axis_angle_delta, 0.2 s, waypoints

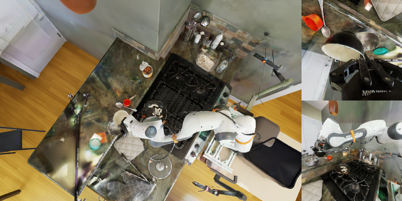R 757 412 311, 62 20 -76, -43 90 -12, 6. Camera 520 386 1540, 12 -19 -97, -85 -53 0

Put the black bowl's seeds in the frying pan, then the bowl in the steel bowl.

position: 2.7 2.9 0.5; rotation: -0.14 -0.44 0.89 8.1; gripper: 0.0
